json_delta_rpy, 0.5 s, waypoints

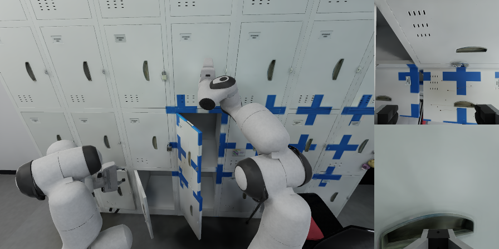R 647 -112 862, 95 -5 32, -32 1 95, 0. L 456 399 281, 52 -84 -14, 7 -12 99, 78. Camera -294 -50 1015, 89 5 -45, 5 -100 -1

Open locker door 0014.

{"right": {"position": {"x": 16.1, "y": 6.2, "z": 2.1}, "rotation": {"roll": -0.1, "pitch": -0.1, "yaw": 0.0}}, "left": {"position": {"x": -0.1, "y": 0.0, "z": 0.1}, "grip": 1.00}}
